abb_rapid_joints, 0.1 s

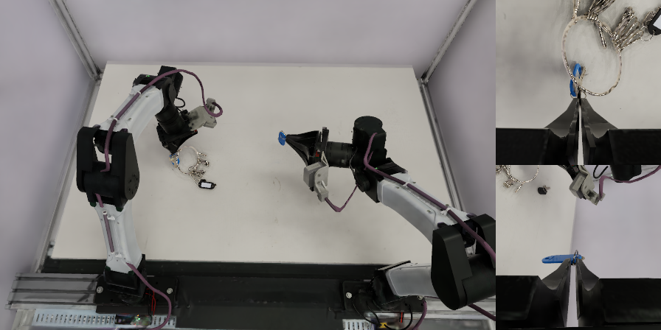R joints 18 77 41 17 -59 -87, 319 -68 223, 21 96 -18, 34 10 93, 2. L joints -10 116 95 -63 12 59, 380 244 84, 2 -20 -98, -93 -36 5, 2. Camera -171 21 956, 50 1 -87, 2 -100 0
T_ROB_R: MoveAbsJ [18.2,77.1,41.0,17.1,-58.9,-87.2], vmax, fine, tool0;
T_ROB_R: g_MoveTo 1.8;
T_ROB_L: MoveAbsJ [-9.5,116.1,94.9,-63.3,11.7,58.9], vmax, fine, tool0;
T_ROB_L: g_MoveTo 1.7;

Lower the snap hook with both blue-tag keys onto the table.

T_ROB_R: g_MoveTo 0.0;
T_ROB_L: MoveAbsJ [-9.0,111.1,93.8,-62.2,21.3,51.4], vmax, fine, tool0;
T_ROB_L: g_MoveTo 0.0;
